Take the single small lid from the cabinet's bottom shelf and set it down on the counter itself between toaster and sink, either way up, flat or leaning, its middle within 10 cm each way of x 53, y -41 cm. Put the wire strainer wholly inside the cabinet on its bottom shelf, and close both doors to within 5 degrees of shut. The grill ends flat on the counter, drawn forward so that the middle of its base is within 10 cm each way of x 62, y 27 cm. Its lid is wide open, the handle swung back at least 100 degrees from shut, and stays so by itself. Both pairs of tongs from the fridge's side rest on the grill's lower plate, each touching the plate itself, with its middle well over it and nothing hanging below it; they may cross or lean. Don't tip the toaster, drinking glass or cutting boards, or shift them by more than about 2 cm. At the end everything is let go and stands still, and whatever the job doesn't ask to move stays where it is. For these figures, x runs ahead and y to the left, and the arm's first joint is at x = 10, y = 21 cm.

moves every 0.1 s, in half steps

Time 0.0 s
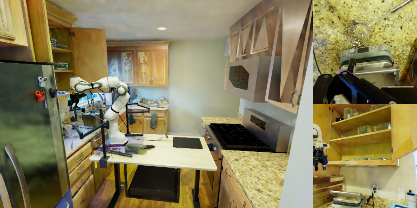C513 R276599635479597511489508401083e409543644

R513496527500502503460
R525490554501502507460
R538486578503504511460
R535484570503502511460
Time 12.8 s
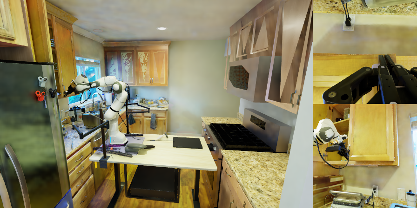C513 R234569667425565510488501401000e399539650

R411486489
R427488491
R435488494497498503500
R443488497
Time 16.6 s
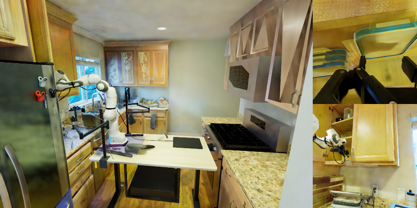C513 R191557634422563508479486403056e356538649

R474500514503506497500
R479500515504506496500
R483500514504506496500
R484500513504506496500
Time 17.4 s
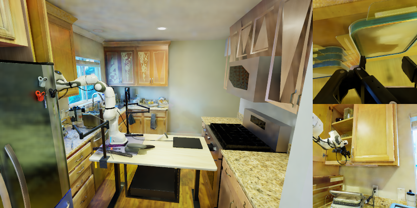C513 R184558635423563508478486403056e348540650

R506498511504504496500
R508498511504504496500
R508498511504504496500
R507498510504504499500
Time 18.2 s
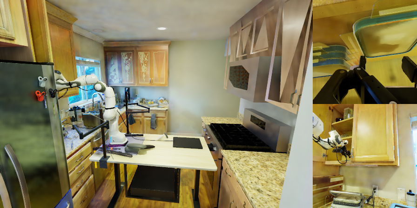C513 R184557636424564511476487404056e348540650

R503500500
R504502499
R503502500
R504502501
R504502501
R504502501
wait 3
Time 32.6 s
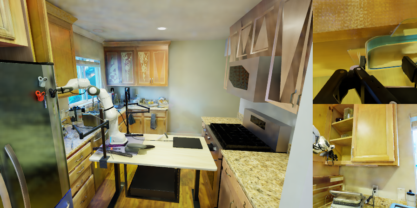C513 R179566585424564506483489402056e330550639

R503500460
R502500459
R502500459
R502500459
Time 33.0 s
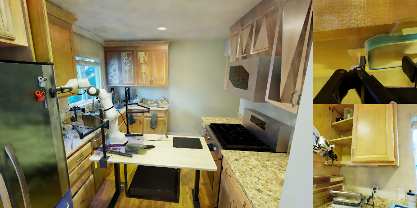C513 R179566585425565507482489402056e329551638

R503500460497494503500
R503500460497494503500
R503500460497494503500
R503500460497494503500
R503500460497494503500
R502492459497494503500
R502484459497494503500
R502474459497494503500
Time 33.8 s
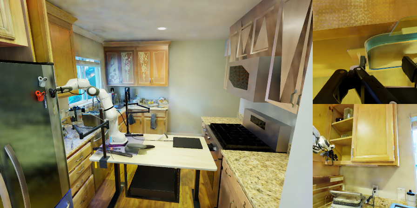C513 R179565585425565507481489402056e329551638

R502464459499494504500
R505462456499494504500
R506462458497492503500
R514474458497492503500
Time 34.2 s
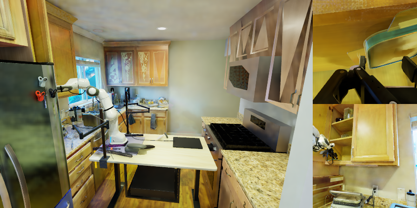C513 R179560584424565508481489402056e329551637

R524486459497492503500
R533496459497492500500
R543500461497494500500
R543502461497494500500
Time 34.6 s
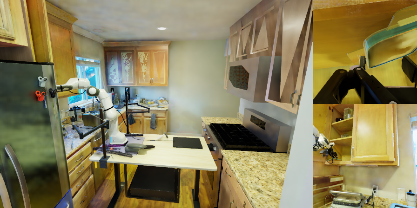C513 R180558584424564508481489402056e329551637

R548504461497494500500
R548508461497494500500
R548510461497494500500
R548512461494494500500
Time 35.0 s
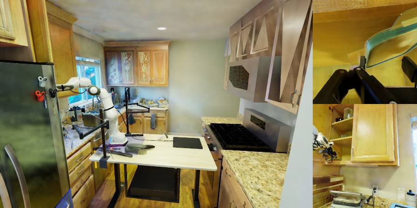C513 R183557584424564508482491402056e332549637

R547514462494494500500
R547514462493494501500
R541514462492494500500
R534514461492494500500
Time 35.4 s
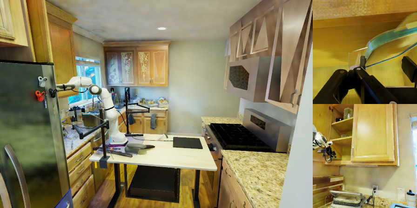C513 R187557584424564509482492402056e335547638

R527514462490494501500
R521514462490494501500
R519514462490494501500
R519512462490494501500
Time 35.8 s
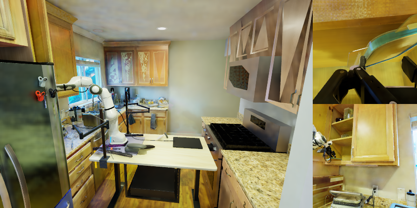C513 R188557584424565509482492402056e336546638

R517512463490494501500
R517512463491494503500
R516512462491494503500
R517526463491494503500
R517538466491494503500
R516546470491494503500
R514548475491494503500
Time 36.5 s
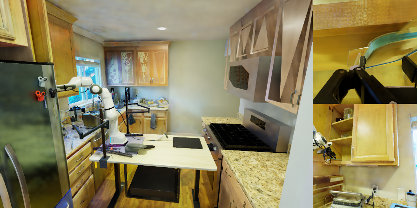C513 R188561584425565509481492402056e337546639

R511540480490494504500
R510530487490494504500
R510514496491494506500
R508502506493496504500
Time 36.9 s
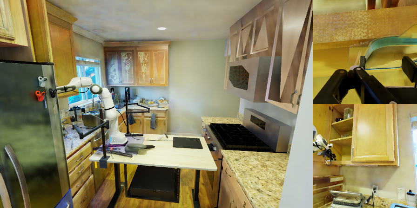C513 R187565585425565507482491402056e337546640

R514482511493496504500
R517466517496496504500
R532460513484506504500
R545458509475514503500
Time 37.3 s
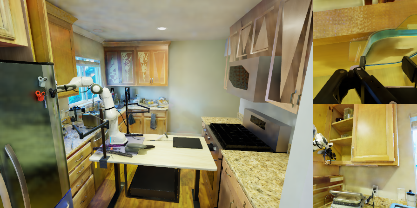C513 R188561585424565504482485403056e339545640

R547474507465522501528
R544494510458528500528
R538510513455532500526
R531516517455532500517
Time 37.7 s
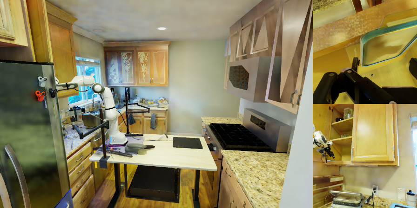C513 R193559583425567500469466411079e343543641

R525514517453532501509
R523512517452532502500
R521510519452534502500
R523510517452534502500
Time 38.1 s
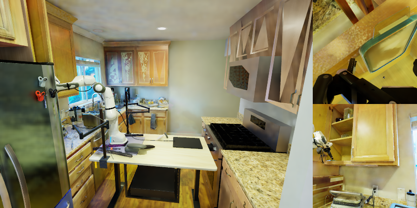C513 R194561583426567496456448427084e345542642

R521510516449534502500
R520510514449534502500
R520512514450534504500
R521514513452534502500
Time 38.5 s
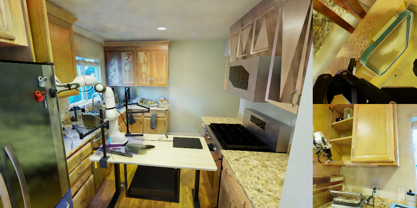C513 R195562582425566492446433450084e347541642

R521518510452534502500
R521520507450534501500
R515522510458528503500
R510520513467522504500
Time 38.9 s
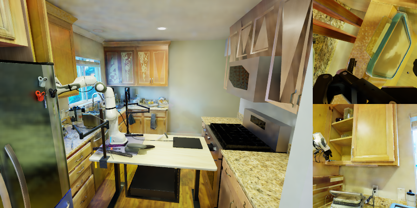C513 R196565580424564489440425473084e349540642

R506518514476518504500
R503516514480516503500
R501514513482514504500
R498514513483512506500
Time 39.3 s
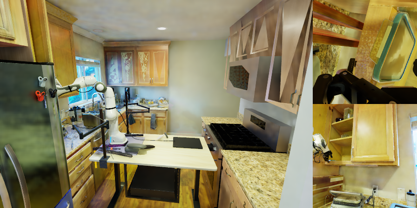C513 R196568580424564488438423484084e349540643

R498512513487510504500
R498508516491508506500
R500504514494506506500
R498502513497504506500
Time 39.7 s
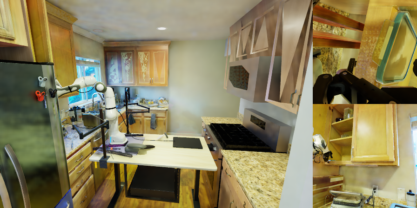C513 R196569580424564488437423488084e349540643

R500502514497504506500
R500500514497502506500
R501502513
R504500510
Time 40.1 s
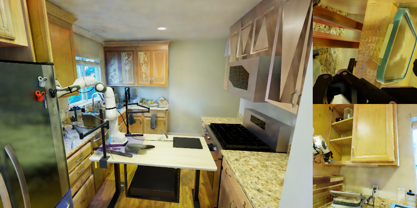C513 R195569581423562487439422490084e349540643

R507498507
R508496506
R507496504
R503496503
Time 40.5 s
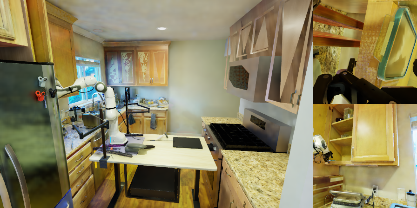C513 R196569581422562488439421490084e350540643

hold
hold
R499504499
R497502497
R497502497
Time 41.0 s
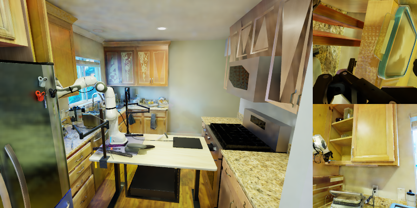C513 R196569582422562488439421490084e350539643

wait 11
R497498497
R497496497
R499496499
hold
hold
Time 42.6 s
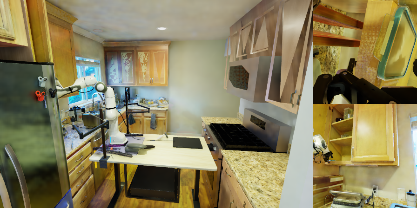C513 R196569582422562488439421490084e350540643

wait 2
R497510506500498500500
R491520511500494500500
R489528511
R487534510
R490534507
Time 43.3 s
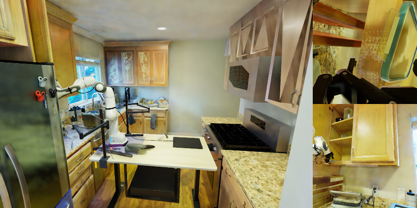C513 R193572583423562486439421490084e348540643

R493532504
R497526503
R501524504
R507526507
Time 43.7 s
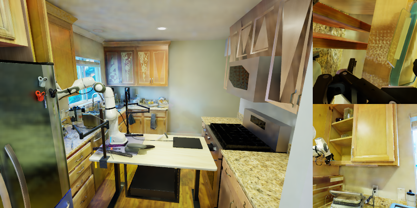C513 R192575582423562485439422490084e346541643

R511528509
R521526510
R531528512
R547528516
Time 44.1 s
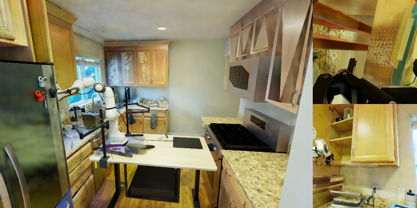C513 R192576582422561484440420490084e346541643

R562528517
R571528520504502496500
R575528522504502496500
R569528522501504496500
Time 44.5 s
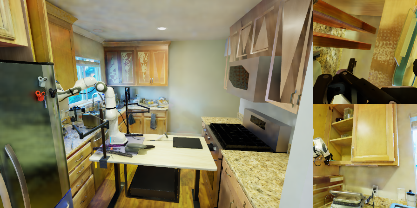C513 R197576583422560484441420488084e351539644

R566528522501504496500
R554528520500504494500
R541526519500504494500
R534526517500504494500
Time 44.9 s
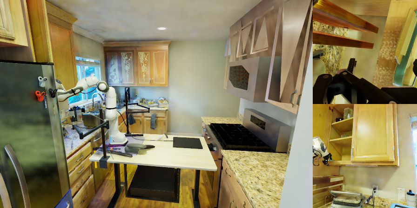C513 R201576583422560484441420488084e355538644

R520520514
R511514514
R507510513
R501508513
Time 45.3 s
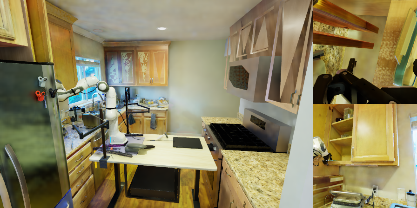C513 R201576583422560484441420489084e356538644

R501508513
R501508513
R501508510
R501508510
R503508509
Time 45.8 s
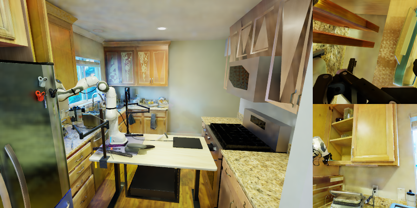C513 R201576584422561485440421489084e355538644

R503508506
R503508503
R504508501
R503508500
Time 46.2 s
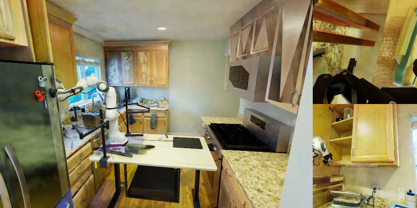C513 R201576585422561486440421490084e355538644

R503508500
R500496500501500499483
R497482500501500499483
R497476500501498499469
